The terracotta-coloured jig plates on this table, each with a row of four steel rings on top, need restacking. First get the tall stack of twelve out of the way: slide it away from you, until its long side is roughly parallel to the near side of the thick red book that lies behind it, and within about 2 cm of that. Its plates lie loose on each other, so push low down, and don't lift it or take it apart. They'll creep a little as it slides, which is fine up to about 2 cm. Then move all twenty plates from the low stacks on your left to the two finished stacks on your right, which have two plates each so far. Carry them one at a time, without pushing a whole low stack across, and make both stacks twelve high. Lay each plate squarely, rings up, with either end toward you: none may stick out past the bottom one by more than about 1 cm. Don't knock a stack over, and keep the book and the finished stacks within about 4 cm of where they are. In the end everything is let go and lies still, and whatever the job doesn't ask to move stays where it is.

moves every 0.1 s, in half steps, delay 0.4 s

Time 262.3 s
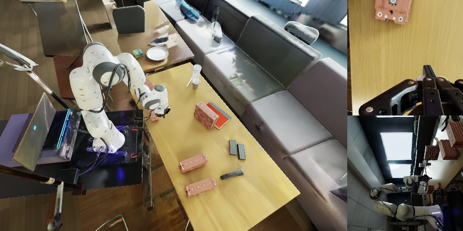C557 R481765411502600502583498556000e425606379

R559484428497466504500
R559484428497464504500
R558486427497464504500
R558486427498464505500
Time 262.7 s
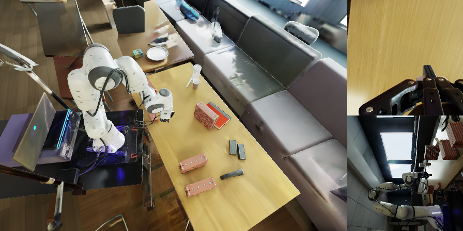C557 R490762399502600502574497567000e425605373

R558488427497464506500
R558488427498462505500
R558492427498462505500
R557496425498462505500
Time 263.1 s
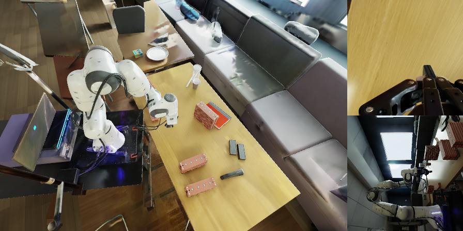C557 R499760387503600501562497578000e427605369

R557498425499464507500
R558502424499464507500
R558504424499464507500
R558508424499464507500
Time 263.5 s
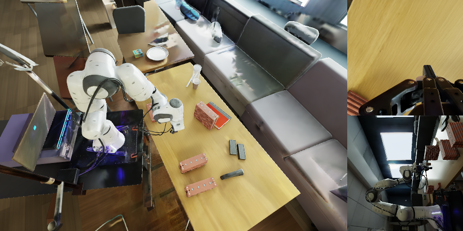C557 R505757377503600501550498587000e428605365

R557508425501464506500
R556510423501464506500
R557510422501464506500
R557510422501466506500
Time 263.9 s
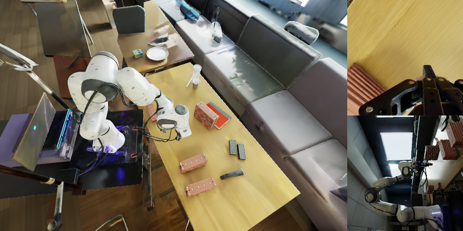C557 R513754362503600500533499594000e430606361

R556512423501466506500
R555512421501466506500
R555514421502466508500
R554514420502468508500
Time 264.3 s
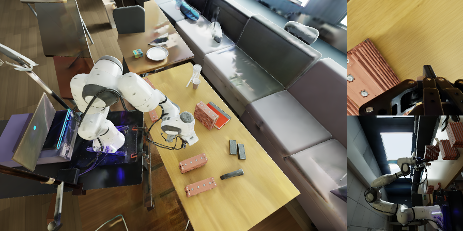C557 R520753349503600500517500598000e433608356

R555516417503468505500
R555516417503470505500
R552518416503470505500
R550520417503472505500
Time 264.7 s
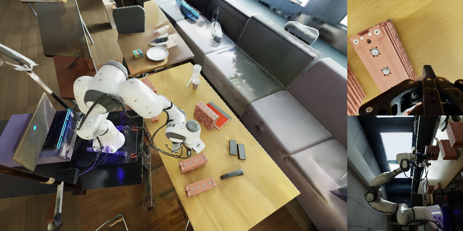C557 R526752336502600499502501600000e436611352

R550520417503472505500
R549522415503474505500
R548524414503474505500
R548526414503476505500e551556465
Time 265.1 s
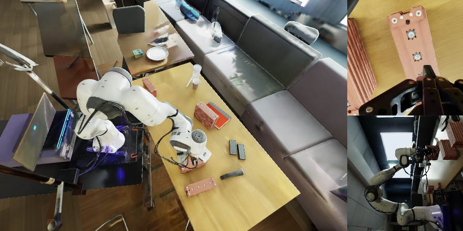C557 R532752322502600499489501599000e440614346

R546528415503476505500e551560465
R545530416503478505500
R536530441503484505500
R533532448503490505500
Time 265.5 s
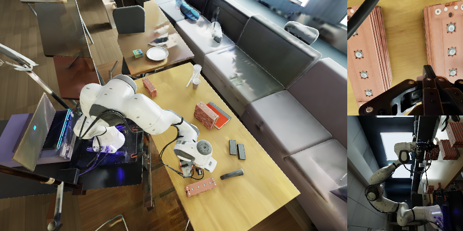C557 R536752308502600499479501598000e443619341

R530532456505492504500
R529532457505494504500
R524530466505494504500
R520530470505496504500
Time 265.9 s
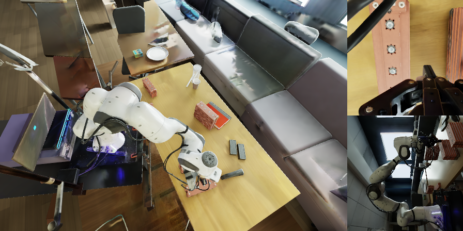C557 R540753297502600498472502596000e447623337

R520530478505496504500
R517530481505496504500
R516530484505496504500
R516528487505496504500
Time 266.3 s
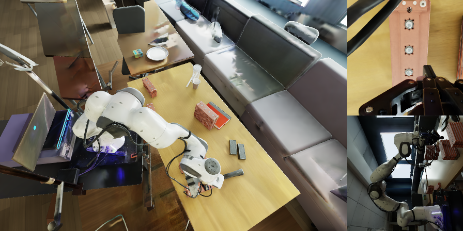C557 R542755290501600499471502596000e449627334

R515532490505496504500
R513534490503496505500
R512534493502494503500
R510530497502494503500
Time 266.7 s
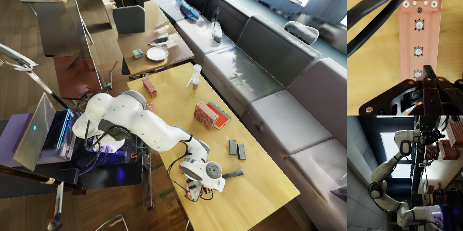C557 R543756288501600499471501596000e450629332

R511526499504494503500
R511522499504496503500
R511520499
R509520500
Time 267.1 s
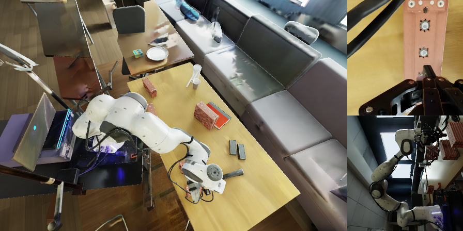C557 R543758286501600499471501596000e451630331

R507520501
R507514501
R505508502
hold
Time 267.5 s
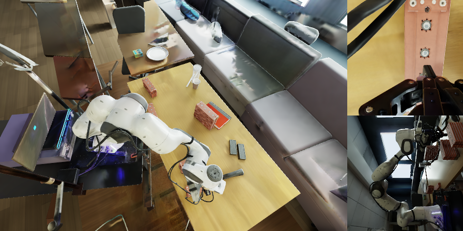C557 R544759286501600500470500596000e451632331

R501496502
R498494501
R496496500
R496498500
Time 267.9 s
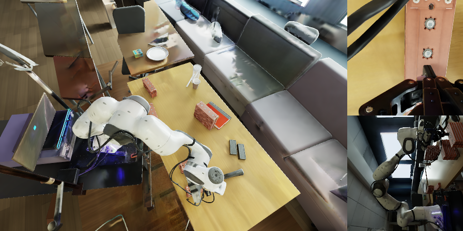C557 R545761286500600501469499595000e453634330

R494498501
R495498503
R495498503
R495498503
R495498503
R495498503
R495498503
R497498502
R497496502
R498496501
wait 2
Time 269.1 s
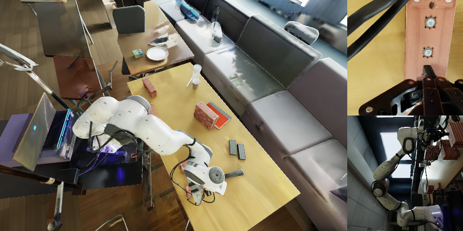C557 R545761286499600501469499595000e453634331

hold
hold
hold
R499492507500500500540
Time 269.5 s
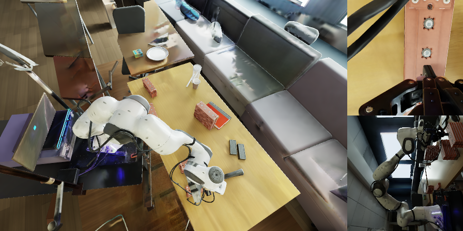C557 R544760286499600501469499595000e453633331

R495482516500500500540
R485476543500500500540
R474474569500500500540
R467480589500506500540
R462484597499512498540
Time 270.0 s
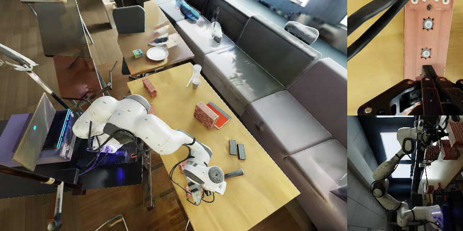C557 R544760287499600501469499595013e452632332

R459490596496514497540
R457494592496518497540
R456496589496520497530
R455496584496522497521
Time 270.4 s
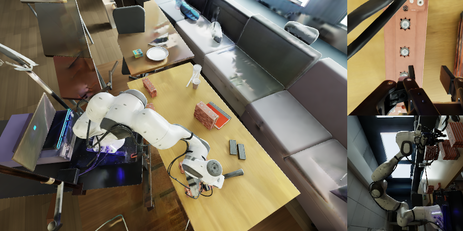C557 R540757297498600502470498595050e450627336

R456498582496524497512
R456498582496526497500
R457498579497526495500
R458500581497528495500
